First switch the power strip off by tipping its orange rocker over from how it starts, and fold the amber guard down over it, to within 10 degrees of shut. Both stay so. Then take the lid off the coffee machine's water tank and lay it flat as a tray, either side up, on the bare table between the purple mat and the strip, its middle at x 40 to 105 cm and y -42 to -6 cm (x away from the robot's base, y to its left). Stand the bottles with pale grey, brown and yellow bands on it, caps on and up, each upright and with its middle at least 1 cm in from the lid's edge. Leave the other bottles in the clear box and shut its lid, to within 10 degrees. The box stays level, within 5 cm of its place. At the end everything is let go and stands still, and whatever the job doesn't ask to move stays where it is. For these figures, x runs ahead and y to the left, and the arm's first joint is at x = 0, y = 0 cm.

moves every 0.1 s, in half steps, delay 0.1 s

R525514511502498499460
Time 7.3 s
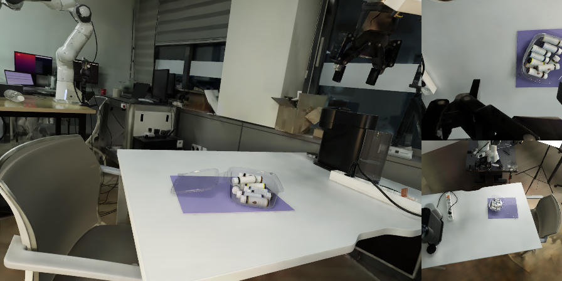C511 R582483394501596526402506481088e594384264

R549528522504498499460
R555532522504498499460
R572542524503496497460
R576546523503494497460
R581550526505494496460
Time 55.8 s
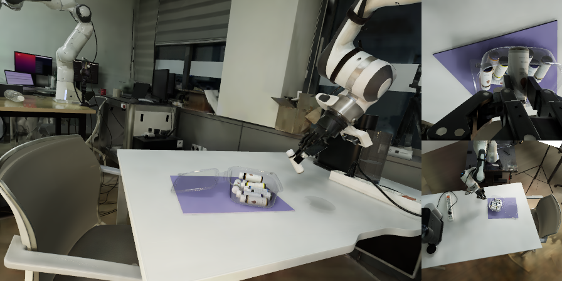C511 R574538425440580506491500400023e591409333

R580462493509510552490
R580472496509510552490
R574490501509510552490
R569504508509508555490
R550532513509506552490
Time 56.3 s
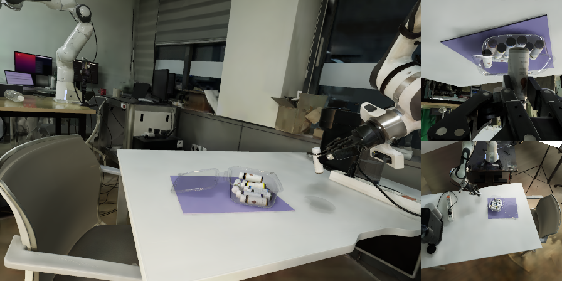C511 R589536421417553514483499402023e608415336

R532556520509502549490
R516548523508500532490
R506550523506498523490
R502542524506498516490e545570520
R503528523505498512490e540554511
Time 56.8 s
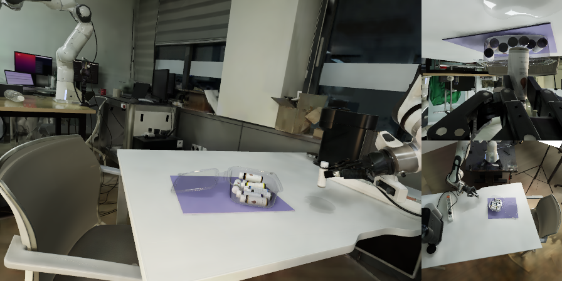C511 R591547421409538517482499402023e618428342

R509522521505500509490
R516520516
R517518512
R515514511
R513506513
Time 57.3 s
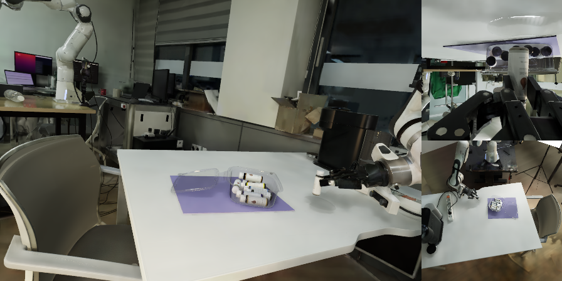C511 R590553422408534517481499402023e621435344

R513504513
R513504513
R513506510e528514493
R513510510e529516491
R515506509
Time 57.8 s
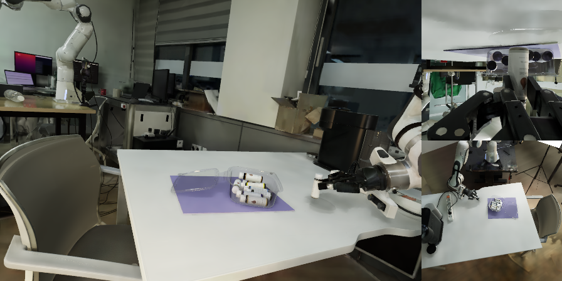C511 R590556423407532518480499402023e622438345

R518504506
R518500503502496496490
R517496504501494494490
R515494503501494494490
R515494503501496494490
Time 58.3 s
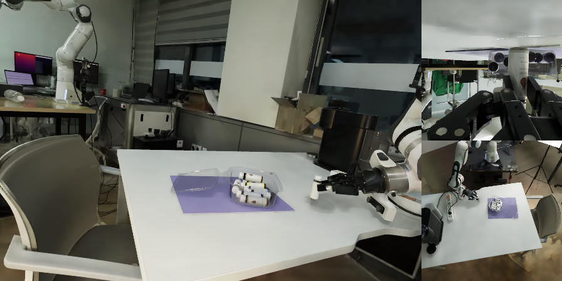C511 R590556423407532518481500402023e624439344

R514496504
R511496501
R506496501
hold
hold
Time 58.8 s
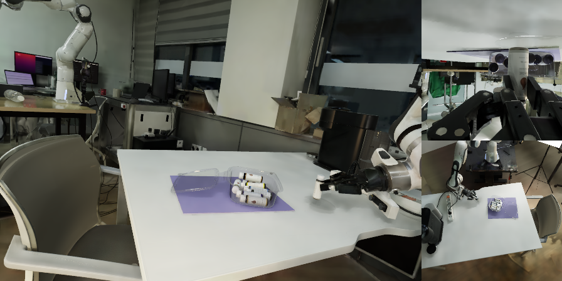C511 R593556424407534517482500402023e625439344

R496498498
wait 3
R500506497
R500514497
R499514498
R497512497
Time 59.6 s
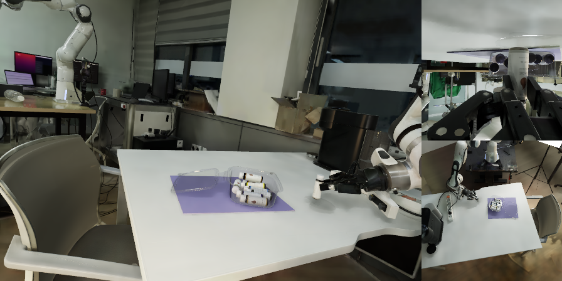C511 R592556424408534517481500402023e625439344

R497512497500498500514
R497512497500498500511
R497510497500498500511
R499510498
R499510498
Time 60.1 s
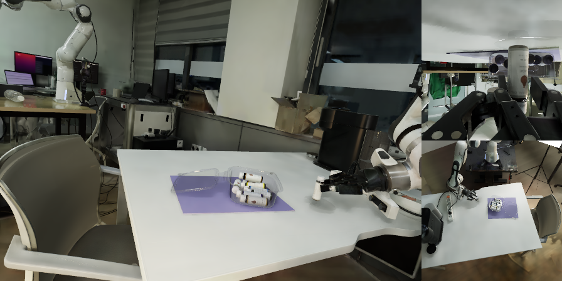C511 R592556423408534517482500402034e625439344

R500508500
R501506502
R503502503
hold
hold
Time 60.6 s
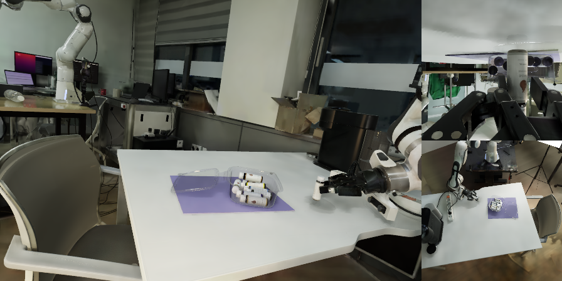C511 R592558424408534517482499402034e625440344

hold
R516496494
R531492490
R542474488500500497500
R549456488499500493500
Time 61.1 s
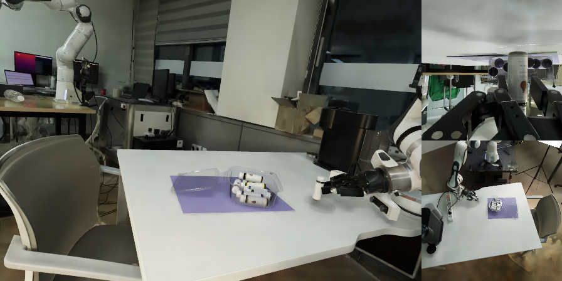C511 R595558423408536516482500402034e625438343

R538422489496502480500e492408462
R524392491493502467500e465364448
R498386491492504455500
R473390486491504448500
R442418480488502445500
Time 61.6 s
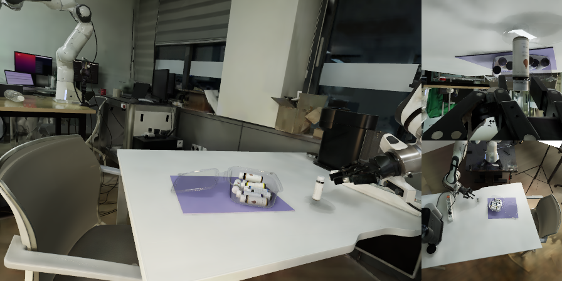C511 R602546426416552516483502402034e620427340

R425446471487500443500
R416474468487500443500
R416488468490502444500
R421494470490502444500
R426494470491502445500
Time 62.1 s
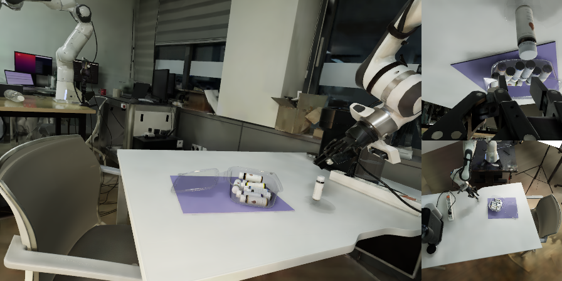C511 R586541427439579510486502401034e602411334

R430492475491502445500
R433490478492502447500
R432490481492504447500
R431490482495504447500
R429492486501508448500
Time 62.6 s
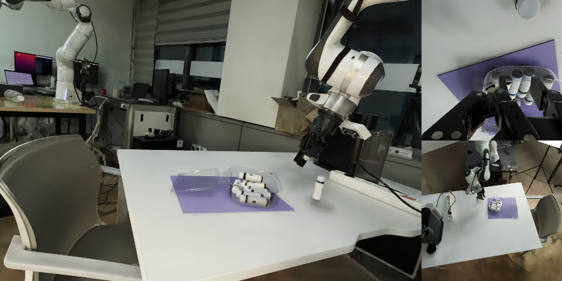C511 R570541427470595504490501401034e584407331

R427496487509510448500
R429500489517512452494
R431504489524512454494
R437510490531514459500
R442516493535516464500
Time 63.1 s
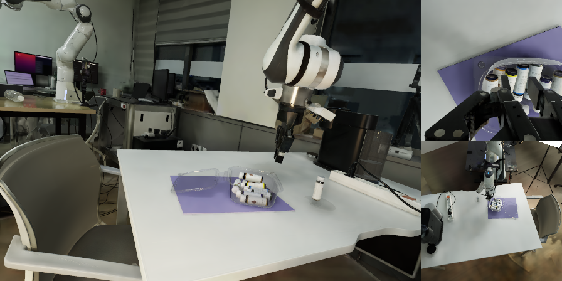C511 R554541427505599516488517402028e563408325

R448522494540516470500
R453526497544516474500
R457528499546514475500
R463526499546514477500
R476522499536510484500e397560450
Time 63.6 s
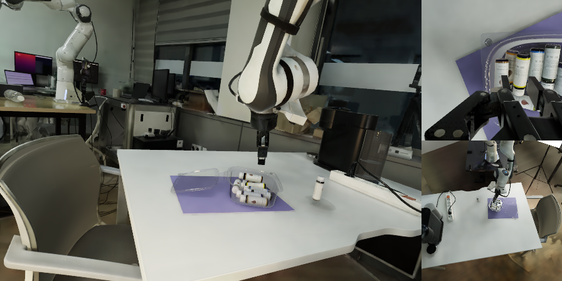C511 R543544428523590538487541410028e544413317

R480520501531510487500e412562453
R490516503527510488500
R497512505524510491500
R494512502522508492500
R494512502516506494500
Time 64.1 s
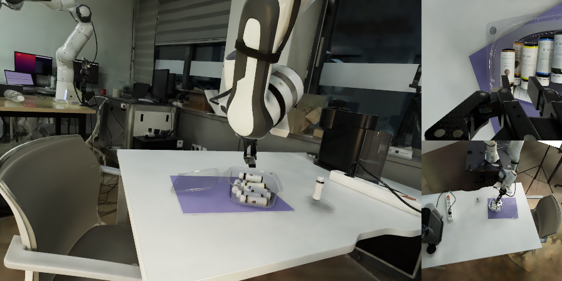C511 R538546428532579552489558419028e527425307

R494514502516506494500
R495514504515506496500
R494514505517506496500
R494514502516506497500
R498514501510506500500
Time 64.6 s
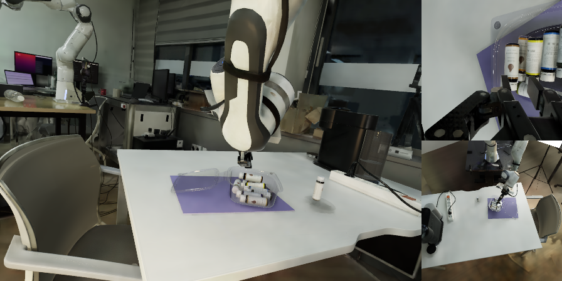C511 R535546428537572559491565425028e521432301

R504512499507506502500
R508510501504506505500
R512508498502506506500
R510508497499506506500
R509510495499504506500
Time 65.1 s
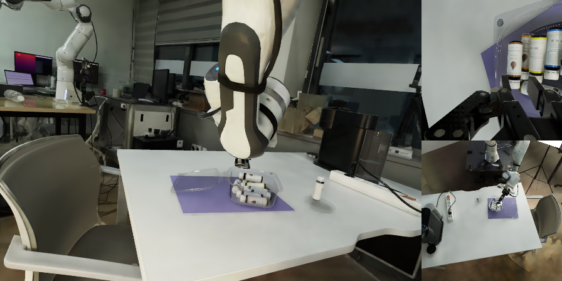C511 R535547429538570560490568427028e519436299

R506510495
R506508495
R503508495
R501508494
R498506494
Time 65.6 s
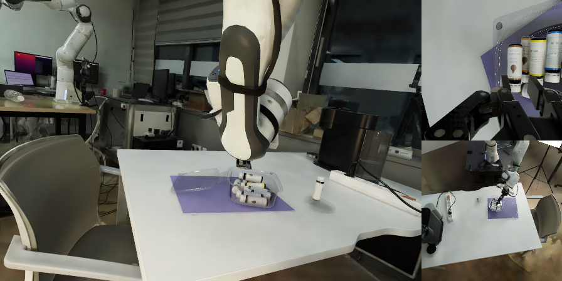C511 R537548429538571560489568427028e519436300

R496502495
R496500495
R497498497
R497496497
R499496498
R499496498
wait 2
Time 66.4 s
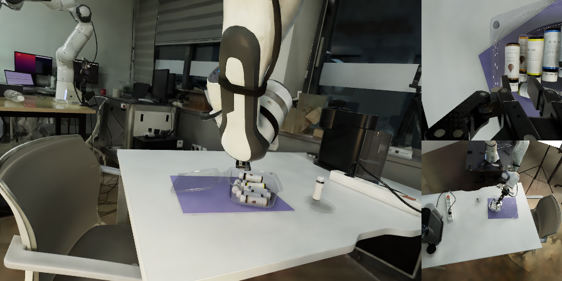C511 R536548429537571560489567427028e519436300

hold
hold
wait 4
R508512506
R514524514
R521534522
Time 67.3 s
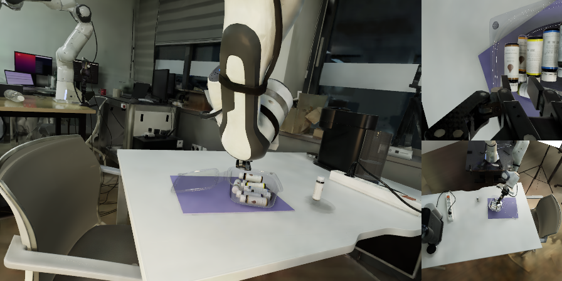C511 R537549428537572559488567426028e519436301

R523538531
R518538537
R513538541502496496500
R506538542503496495500
R500536541503496495500
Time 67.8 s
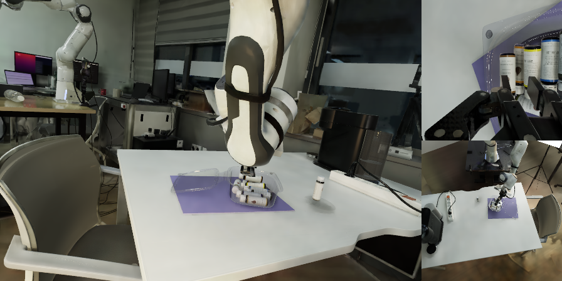C511 R541554431537574557486565425028e520438306

R498528535503496495500
R498526533503496495500
R499526530503496495500
R499526530503496495500
R500526528503496495500
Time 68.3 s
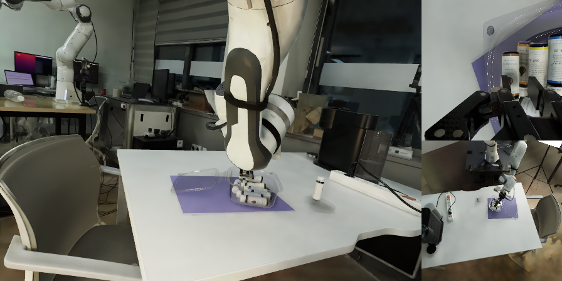C511 R541557434537573557486565425028e521440309

R500528528503496495500
R500528528503496495500
R500526526503496495500
R501522523503496495500
R501518517503496495500
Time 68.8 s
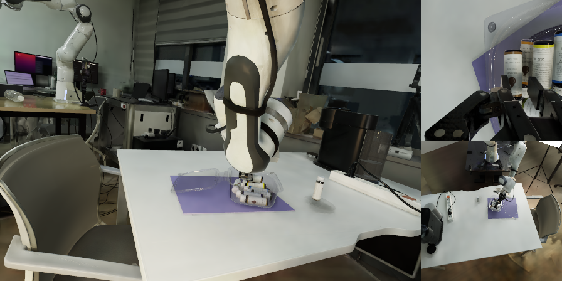C511 R541559436537573557486565425028e521443311

R500516516503498495500
R500516513503498495500
R500514513
R503510510
R504504507
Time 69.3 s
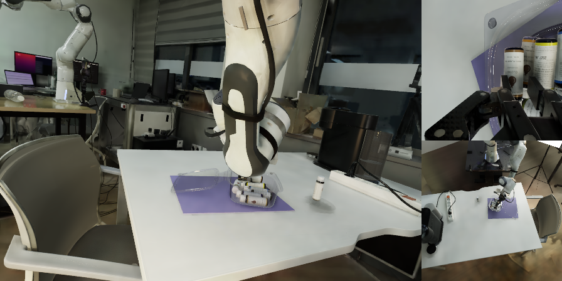C511 R541560438537572558489566426028e520445311

R503504503
R504502499
R503502497
R503502497
R503502497500502500472
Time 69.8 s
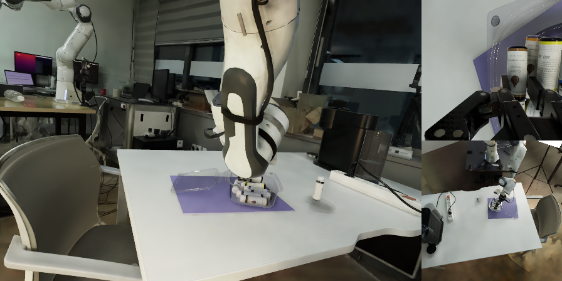C511 R541561438538572559489566426027e520447311

R503500497500502500472
R503500497500500500475
R503500497500500500478
R503500497500500500478
R503500497500500500478
R503500497
R503500497
R503500497
R503500497
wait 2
R502484490
R501466486
R504436483497500503490
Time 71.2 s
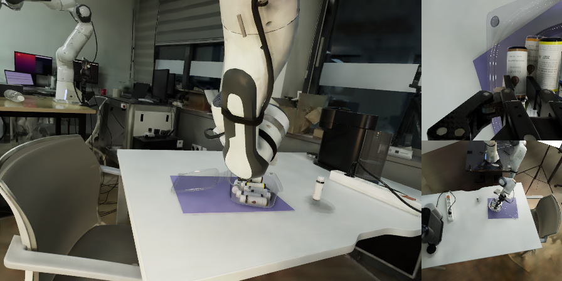C511 R541561438538571559489567426023e521445312

R503408485494498508490
R506400482481494521490
R512404477469488531490
R517418473459484539490
R517426473454480545490
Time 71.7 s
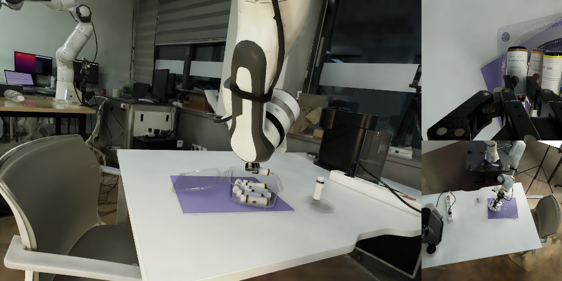C511 R547552436530581550483557419022e534430317

R511424475455478550490
R514422476457478548490
R518420475460476546490
R522422474463476543490
R525428471467478545490
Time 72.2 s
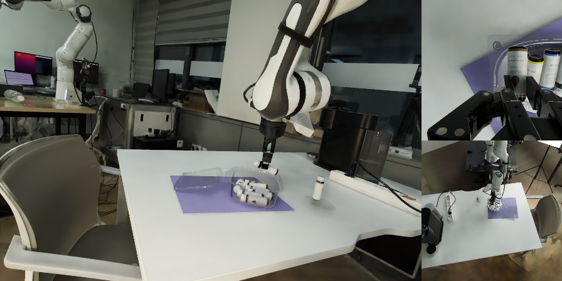C511 R552546432500596527478527406022e567410329

R530436470469478547490
R537442469473480549490
R544444472475480549490
R552446475485484551490
R559446477491486554490
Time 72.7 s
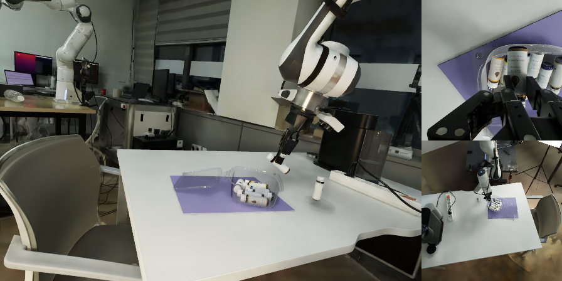C511 R560541426472596510481504402022e590405329

R568450475500490557490
R575452474507492556490
R579456473513496557490
R581462469515496555490e607504469
R581466469515498555490e606514472
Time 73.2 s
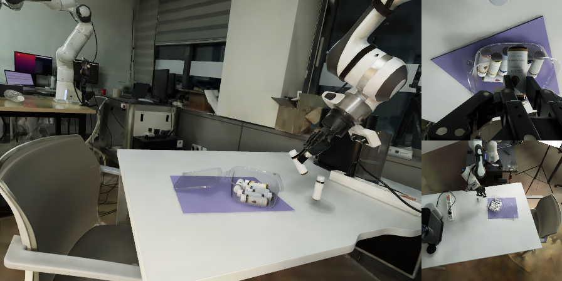C511 R574536420440580509482498402022e609405327

R582468471516498557490
R576478476517500558490
R571488483517500558490
R553514498517500556490
R536540512519500554490
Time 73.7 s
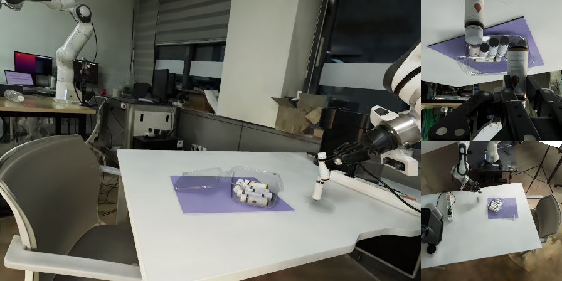C511 R588536410417554513482496402022e627412324

R519558520517500543490
R509562526514500533490
R507548528512500521490
R510534528511498514490
R515522524511498507490
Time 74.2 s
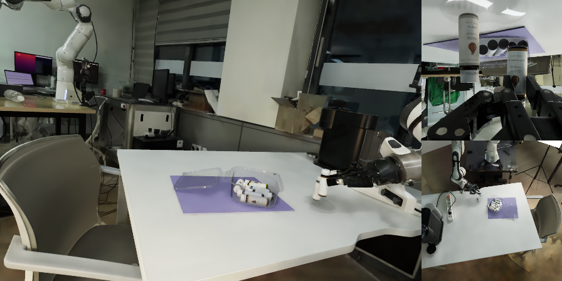C511 R588549410408536516481496402022e640428328

R518514522510498502490
R518512516508498501490e516526500
R519506513507496499490e516520497
R519506510507496499490
R520508509507496496490
